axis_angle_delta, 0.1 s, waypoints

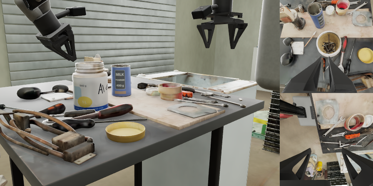R 298 -176 202, -1 0 -100, 100 2 -1, 89. L 493 224 170, 14 -56 -82, -99 -15 -7, 20. Camera -194 450 221, 81 -55 -22, -56 -83 0

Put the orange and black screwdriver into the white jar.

right position: -0.2 0.1 -0.1; gripper: 8.9
left position: -0.6 4.6 -2.5; rotation: 0.89 -0.13 0.44 5.9; gripper: 2.2
